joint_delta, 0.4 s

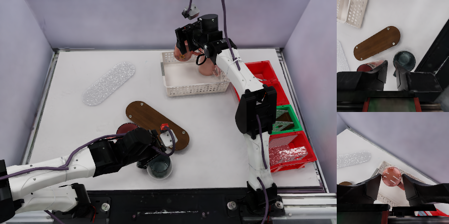R joints 18 130 124 -19 -13 -9, 599 -76 222, 77 49 -41, 55 -83 5, 65. L joints -63 64 41 -18 -10 9, 173 46 129, 50 -58 -65, -85 -47 -23, 26. Camera -173 2 946, 52 -1 -86, -1 -100 0

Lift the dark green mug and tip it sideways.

R499523561443507495459 L501586511504502499499
